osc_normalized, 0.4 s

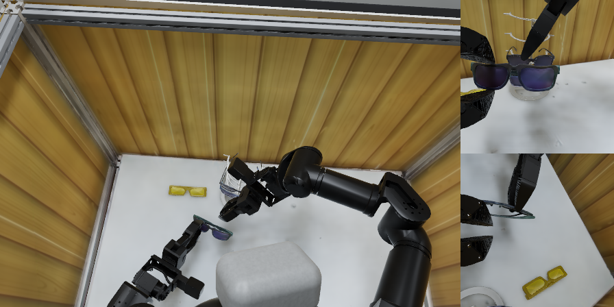R 369 76 169, -14 62 -77, 88 -28 -38, 13. L 331 147 154, 75 -47 -46, -43 18 -88, 38. Camera 41 60 1270, 45 -1 -89, 2 -100 1

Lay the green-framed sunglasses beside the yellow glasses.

[0.047, -0.080, -0.003, -0.021, -0.103, 0.023, 0.68, 0.072, 0.086, -0.092, 0.016, 0.071, 0.050, 0.41]
